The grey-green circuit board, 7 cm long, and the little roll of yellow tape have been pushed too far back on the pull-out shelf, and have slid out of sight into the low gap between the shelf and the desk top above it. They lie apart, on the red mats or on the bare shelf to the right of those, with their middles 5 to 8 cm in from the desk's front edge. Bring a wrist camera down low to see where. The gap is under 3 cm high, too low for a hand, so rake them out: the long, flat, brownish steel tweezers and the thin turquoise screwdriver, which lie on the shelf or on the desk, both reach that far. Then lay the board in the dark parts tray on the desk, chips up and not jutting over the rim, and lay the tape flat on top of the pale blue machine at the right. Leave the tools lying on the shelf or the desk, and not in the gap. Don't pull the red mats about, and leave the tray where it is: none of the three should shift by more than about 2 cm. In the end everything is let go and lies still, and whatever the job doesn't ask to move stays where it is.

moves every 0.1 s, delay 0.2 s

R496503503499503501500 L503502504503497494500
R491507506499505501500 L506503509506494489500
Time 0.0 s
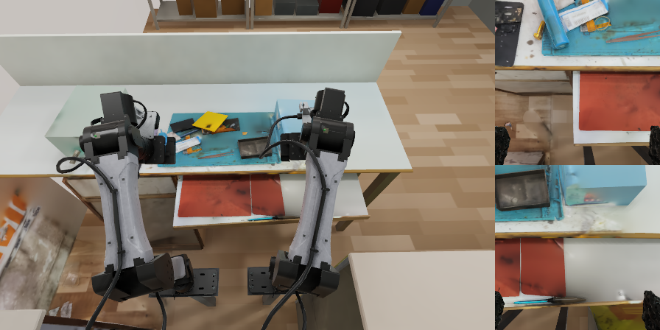C558 R540641353501586551600498501094 L439643351498587549600500503094

R481517513497513504492 L510518503505488479487
R473526519496520505492 L511527494505482471487
R464535528495531507486 L511536486504477465480
R460540534495539507490 L512539485505476462487
R457543538495545508486 L512542487505476462481
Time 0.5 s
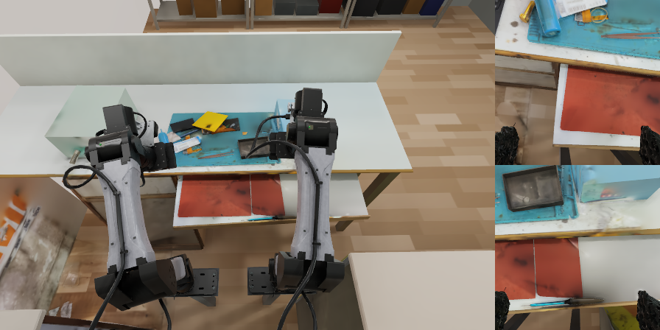C558 R528648357500589545600504493082 L440656348509588547596480520076

R458543539496549508491 L512543488505476462487
R458542538496551508486 L510543489505477463481
R457537539498551508491 L509542490506477464487
R454534540499550508486 L506543489506477465481
R453535538498549508490 L505544489507477466487
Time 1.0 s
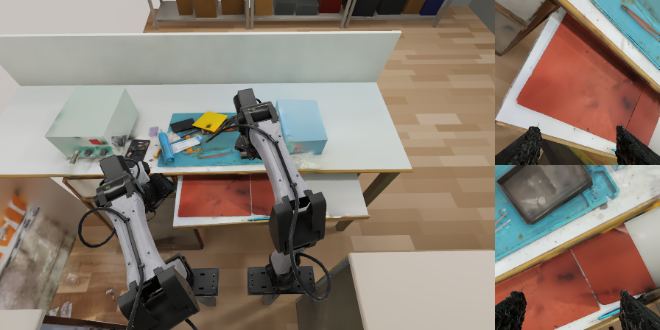C558 R505669371509596528585508447060 L442681337528581552565444552045

R453537535496548507486 L505542488506479470484
R453539530494546507491 L505539488505481473490
R459537520492542507489 L507527490502486478491
R464534511490537506493 L508520490499489481495
R477524500489529504494 L507507496501494488500
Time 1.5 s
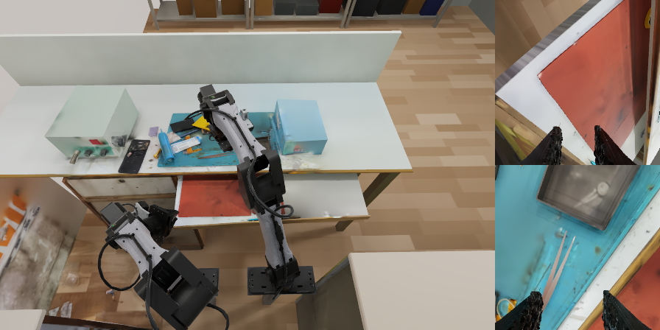C558 R481685390508597522545516412039 L443704328537570561522430568022

R486517492489522502500 L507500500503497492500
R498511482489514499500 L506495502504499494500
R504506479490509498500 L506494502503499494500
R506505478490505497500 L507495502503499494500
R505505481492503497500 L507495502503499494500
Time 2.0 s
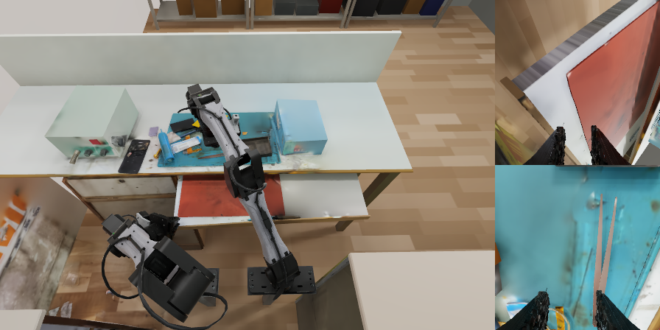C558 R473691395506598517521516404034 L443707327538569562515430569020

R505504483492502497500 L506496501502500494500
R505504484492501497500 L504497500501500496500
R504502486494500497500 L503498499
R503503488495500497500 L503498499
R503505490495500497500 L502499499
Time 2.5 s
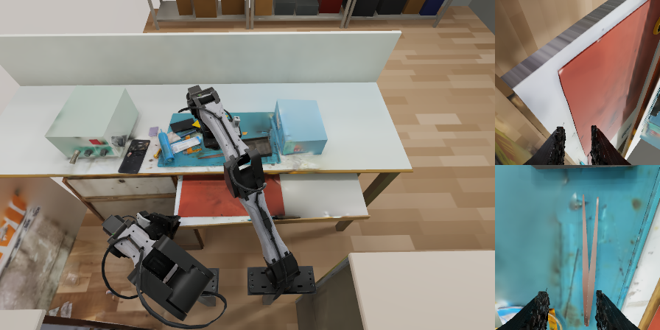C558 R473691393506599514519513403034 L444706328540565564511427567020

R504504491496500498500 L502499498
R505504493496500498500 L501500498
R505503493496500498500 L501500499
R503499496
R503499496
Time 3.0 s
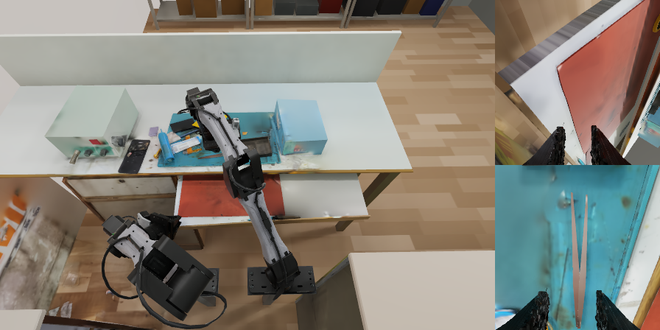C558 R473693391508599511519510402034 L445706328541565564510427568020

R504499496
R504500495
R504500494497500498500
R504501493497500498500
R505501492497500498500
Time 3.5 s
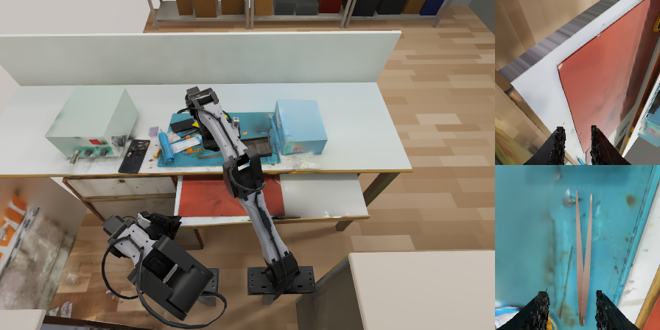C558 R473692392507599513519511402034 L445706327541565564510427568020

R505501492496500498500
R505500492497500498500
R503497494
R504498494
R504497494
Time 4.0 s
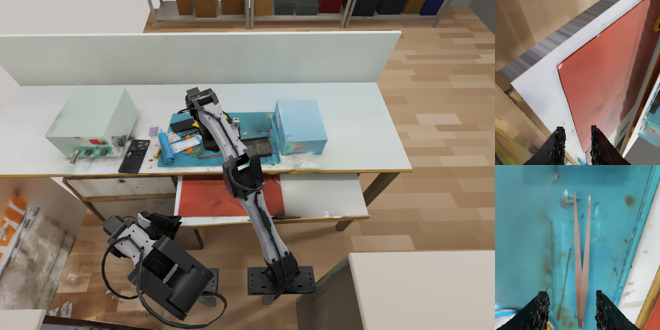C558 R473693392508599512519510402034 L445706327541565564510427568020

R504498494
R503499494 L495500502501500503500
R503501495 L492500504503501506500
R502505496498500499500 L496500502501500503500
R501508498498500500500 L499500500500499500500
R500512500499500500500
R497514504500500501500
R495513507
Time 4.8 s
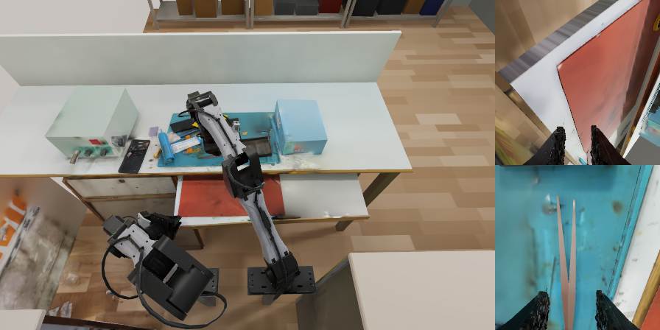C558 R475698389511599505519503402034 L445706327541565564511427567020

R492510513504500504500
R491510515505500504500
R489508519507499505500
R489509519507499505500
R489510519506499505500
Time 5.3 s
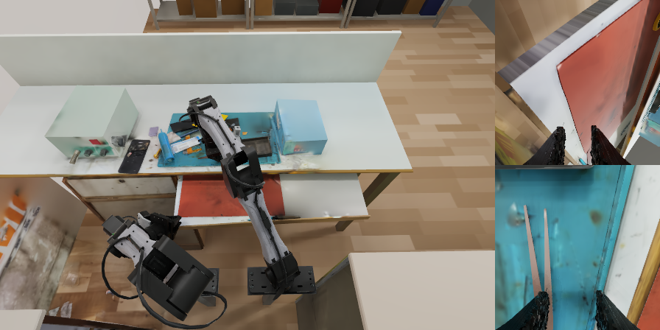C558 R476701386514599499519497402034 L445706327541565564511427567020

R488510519507500505500
R488510519507500505500
R488510519507499505500
R488510520507499505500
R488510520507499505500
R488510520507500506500
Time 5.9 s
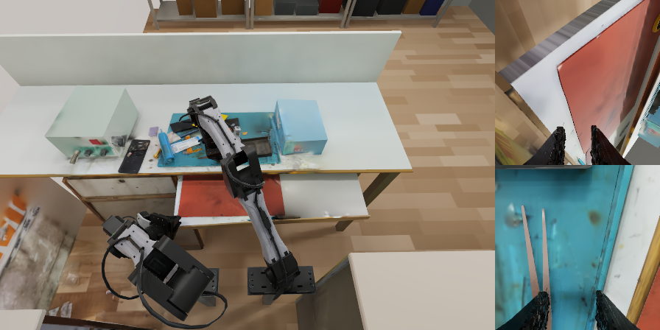C558 R476702386514599499519496402034 L445706327541565564510427568020

R488509520507500505495
R488508520508499505495
R489507521508499505490
R490502520509499505490
R491502518508499504490
R492502515506499504490
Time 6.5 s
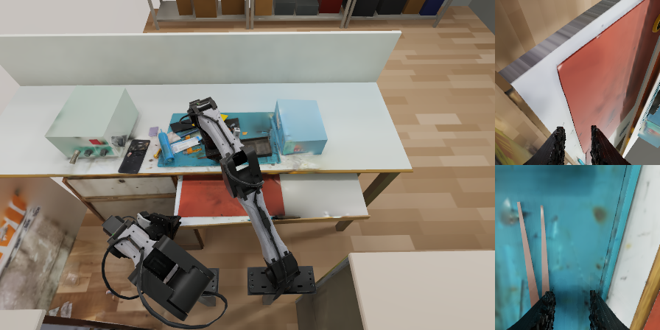C558 R475704387513599499519497402021 L445706327541565564510427568020

R494502512505500503491
R495502510504500503493
R496499507504500502495 L500500500
R497496504503500501495 L500499501
R499488498503500501500 L504498501501501500500
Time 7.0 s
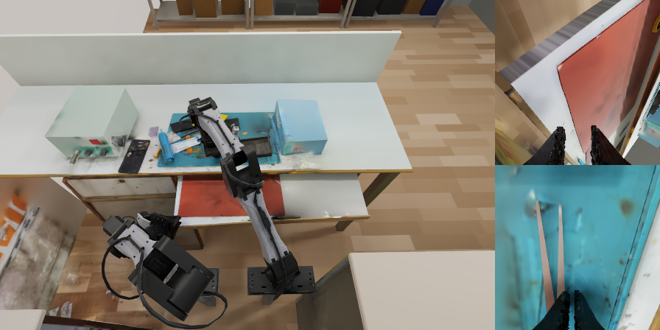C558 R473704390510599504520502402003 L445706327541565564510427568020

R500480494504500501500 L508497502502502500500
R503469487507497503500 L516496503503504501500
R507458481509495504500 L525495503504506502500
R518457474514485509500 L534494504505509504500
R524459474520476514500 L538493506506510506500
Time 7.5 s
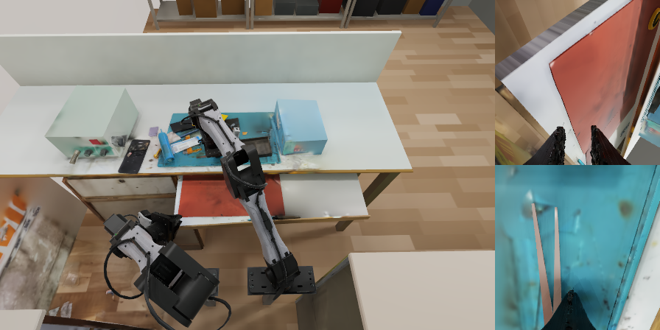C558 R475703386510599504521502402000 L448704328541565565515426565020

R529466474523469518500 L543489512510511510500
R529470486527466521500 L545487516514511513500
R528476491528463521500 L549480521520512515500
R525479489527461520500 L549474526524511514500
R522479485527459520500 L553472526525513513500
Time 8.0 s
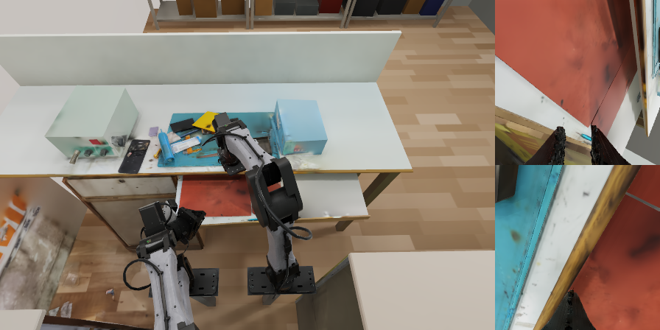C558 R491699369488598518548521415000 L471699330551560562544420542020

R522477483528458520500 L556469526527514512500
R522477479528457520500 L554473521524515511500
R522478476528456520500 L553474519523516510500
R519479475527457518500 L544470519521513506500
R516480472525459517500 L540469518520512504500
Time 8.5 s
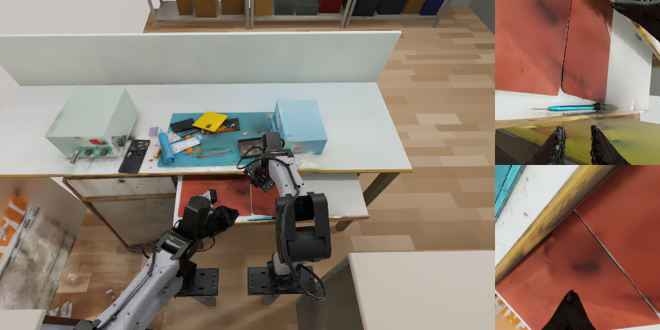C558 R508699359456586525568551447000 L496697329562561550566425509020

R506481473520466514500 L530474515515508501500
R499485475514473511500 L523479511511506500500
R493487482509482508500 L514482512509503499500
R492487489506489506500 L511481512509501499500
R493487494504494505500 L509481512509500498500
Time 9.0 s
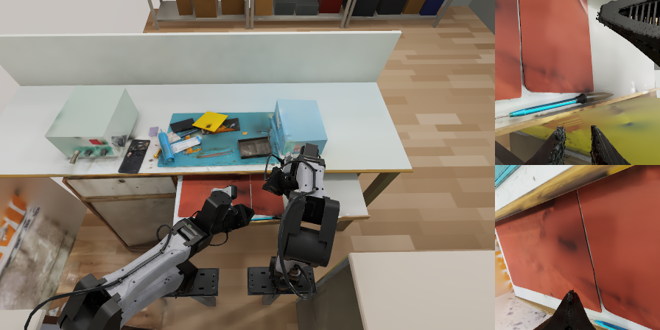C558 R515698353436574522572567484000 L505696329565562545571429496020

R494488495502497505500 L509482512509500498500
R495488496501498504500 L508483512509500498500
R496489496500499504500 L507483512509500498500
R497490498500500503500 L506484511508499498500
R499491500 L504489508506499498500
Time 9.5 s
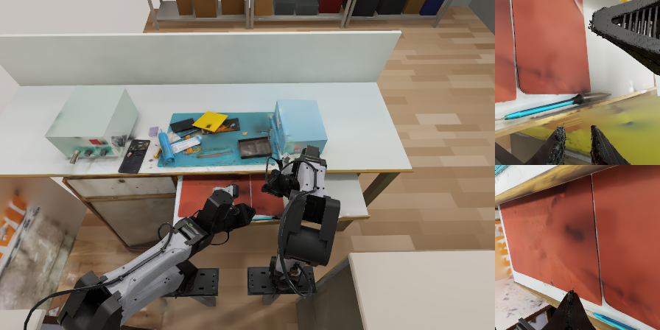C558 R514697351433571520571570490000 L506694330565560546570429493020

R500492502 L503494505503500499500
R501494503 L501499502
R501496502
R501497501
R500498501
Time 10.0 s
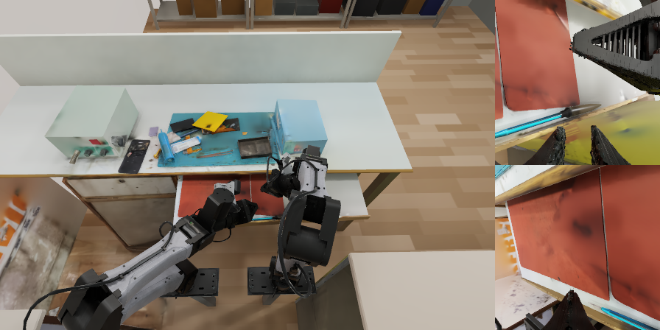C558 R513695351431570520569571489000 L508691333566557549570429489020

hold
hold
hold
hold
R497501504499503499506 L500499497500502500500
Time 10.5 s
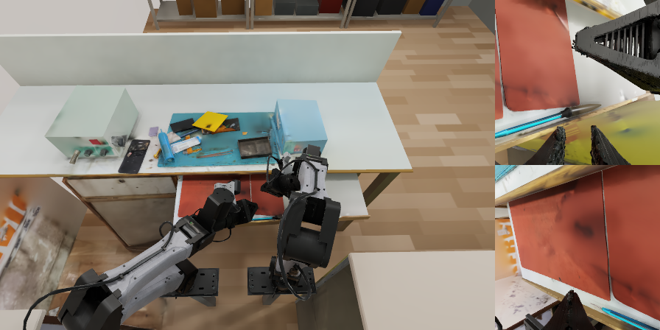C558 R514694351431570521570571490000 L508691333566557550570429489020

R494500507497505498506 L500498496501503499500
R486500515493511496507 L493503491499504501500
R479502523489517494506 L485509486496504503500
R472503535484526491508 L478511483495504503500
R470503545481534488507 L474515480493505503500
R469502554479541486510 L476517481493504503500
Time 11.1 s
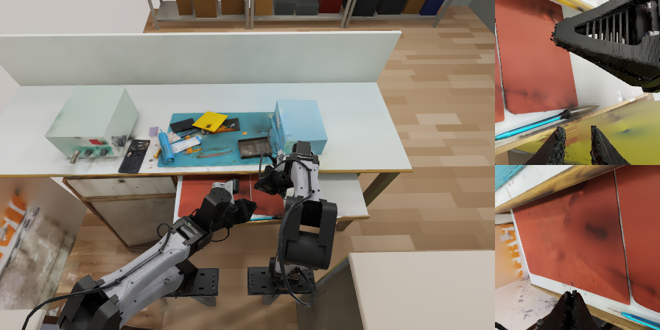C558 R505693353435573518569568476007 L505688333566555551569429486020

R469506557476546485507 L478519482493503503500
R470512557474549484510 L484520485493502503500
R471514554473550484507 L487518489494500502500
R472514548472550483510 L492518489494501502500
R473516543471549482507 L495519489493502502500
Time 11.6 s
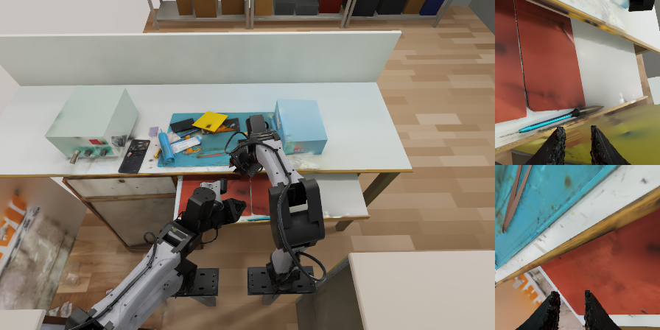C558 R484689372453586521560548436023 L498686333565553554569429487020

R480524534471544482508 L497519488493503502500
R487531526471538482500 L497519488493502502500
R501541513474528483500 L497519488493502502500
R511546505477519485500 L497520488493502502500
R516545494481511486500 L498517489494502501500
